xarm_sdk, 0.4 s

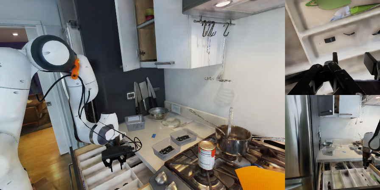R 410 -2 -15, -1 -1 -100, -80 60 0, 50. Camera 6 -579 580, 75 62 -25, 62 -78 -9
arm.set_servo_cartesian([409.6, -1.9, -15.4, 179.8, -0.6, -127.0])
arm.set_gripper_position(488)

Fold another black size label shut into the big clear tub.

arm.set_servo_cartesian([386.3, -3.3, -90.2, 179.7, 0.0, -125.5])
arm.set_gripper_position(490)
